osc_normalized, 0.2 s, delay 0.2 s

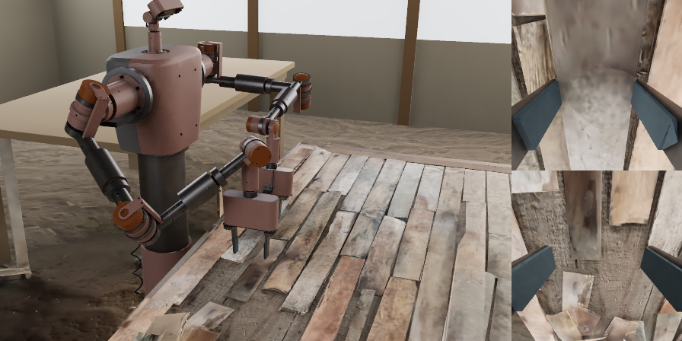R 445 -344 118, 0 0 -100, 100 0 0, 78. L 362 47 47, -2 -9 -100, -100 -2 2, 60. Camera 943 -1679 864, -32 88 -34, 94 34 0

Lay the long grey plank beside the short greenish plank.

[0.000, 0.000, 0.000, 0.000, 0.000, 0.000, -1.00, -0.034, -0.068, -0.018, 0.010, -0.005, -0.003, 0.51]
